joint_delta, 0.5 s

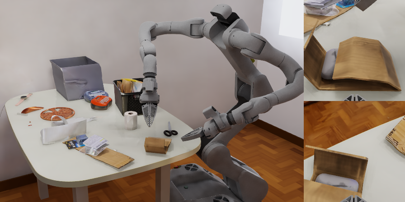R joints 39 -35 -104 -112 92 -38 -10, 472 139 118, 22 57 -79, 94 -35 0, 0. L joints 112 19 -29 -136 -17 14 -38, 330 247 65, 73 -47 -50, -54 -84 0, 0. Camera 1025 1683 841, -32 -88 -34, -94 34 0

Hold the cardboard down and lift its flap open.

R463582495593478519507500
